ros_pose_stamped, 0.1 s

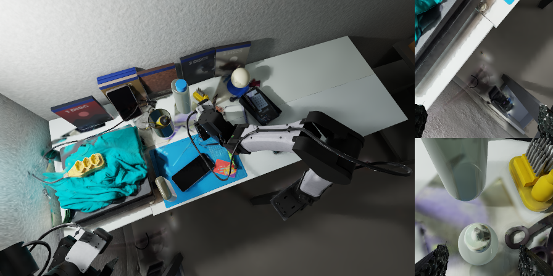R 426 -173 45, 76 -1 -65, -2 -100 0, 57. L 212 275 190, 14 -30 -94, -91 -42 0, 88. Camera 147 -1 768, 27 -19 -94, -56 -83 1
right_pose: {position: {x: 0.4264, y: -0.1733, z: 0.0449}, orientation: {x: 0.908, y: -0.008, z: 0.418, w: 0.004}}
right_gripper: {position: 0.0574}
left_pose: {position: {x: 0.2122, y: 0.2753, z: 0.1895}, orientation: {x: 0.831, y: -0.530, z: 0.143, w: 0.091}}
left_gripper: {position: 0.0880}

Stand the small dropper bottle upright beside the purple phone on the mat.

right_pose: {position: {x: 0.4349, y: -0.1691, z: 0.0409}, orientation: {x: 0.908, y: -0.005, z: 0.418, w: 0.002}}
right_gripper: {position: 0.0583}
left_pose: {position: {x: 0.2123, y: 0.2752, z: 0.1895}, orientation: {x: 0.831, y: -0.530, z: 0.143, w: 0.091}}
left_gripper: {position: 0.0878}
